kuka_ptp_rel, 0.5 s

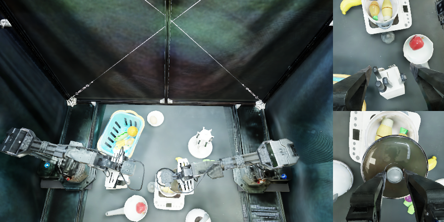R joints 9 0 12 0 63 1, -64 -72 161, -3 23 -97, 99 15 0, 26. L joints -12 -28 29 1 59 -3, -55 161 242, -9 -49 -86, -99 17 1, 62. Camera -233 3 1240, 44 0 -90, 1 -100 1

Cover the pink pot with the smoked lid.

R: PTP_REL {A1 -0.01, A2 -0.06, A3 -0.03, A4 0.09, A5 0.00, A6 -0.02}
R: GRIP(15.8)
L: PTP_REL {A1 0.03, A2 0.14, A3 0.10, A4 -0.02, A5 -0.22, A6 0.03}
L: GRIP(62.8)
